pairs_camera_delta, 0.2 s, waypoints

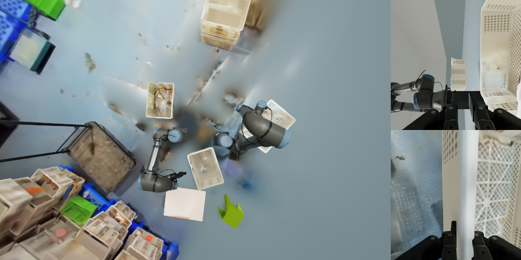R 670 -144 1234, 34 24 91, 68 60 -41, 18. L -121 517 1318, 96 -28 -4, 4 -1 100, 21. Camera 1641, -4 1 -100

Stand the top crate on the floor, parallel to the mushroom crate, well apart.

R: position x=-56 y=-78 z=+3 rotation rx=-0.9 ry=+0.0 rz=-13.4 grip=-18 | L: position x=+0 y=+0 z=+0 grip=-1
